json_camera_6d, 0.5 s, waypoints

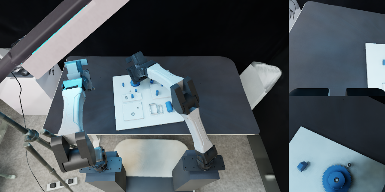R -42 -92 1080, -35 1 94, 82 -48 31, 47. L -285 -37 887, -16 -19 97, 97 -19 12, 0. Camera 917, 0 -55 -84
{"right": {"position": [-0.042, -0.092, 1.080], "rotation": [-0.451, -0.879, -0.153, 0.823, -0.476, 0.310], "gripper": 0.047}, "left": {"position": [-0.285, -0.037, 0.887], "rotation": [-0.163, -0.962, -0.220, 0.974, -0.193, 0.121], "gripper": 0.000}}

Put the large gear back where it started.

{"right": {"position": [-0.057, -0.110, 1.100], "rotation": [-0.444, -0.879, -0.173, 0.823, -0.476, 0.309], "gripper": 0.047}, "left": {"position": [-0.285, -0.037, 0.887], "rotation": [-0.163, -0.962, -0.219, 0.974, -0.193, 0.121], "gripper": 0.000}}
